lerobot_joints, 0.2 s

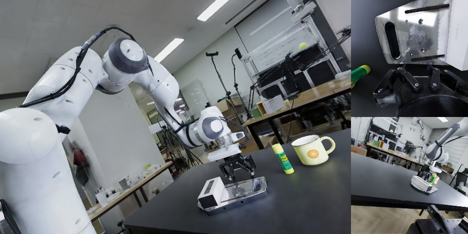R joints -3 48 1 -105 -1 153 -13, 624 -18 10, -1 0 -100, -21 98 0, 70. Camera -54 -478 339, 72 69 6, 64 -63 -44
{"j1.pos": -2.7, "j2.pos": 48.4, "j3.pos": 1.2, "j4.pos": -104.8, "j5.pos": -1.4, "j6.pos": 152.9, "j7.pos": -12.5, "grip.pos": 83}

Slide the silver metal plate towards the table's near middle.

{"j1.pos": -2.7, "j2.pos": 48.0, "j3.pos": 1.2, "j4.pos": -104.8, "j5.pos": -1.5, "j6.pos": 152.9, "j7.pos": -12.4, "grip.pos": 83}
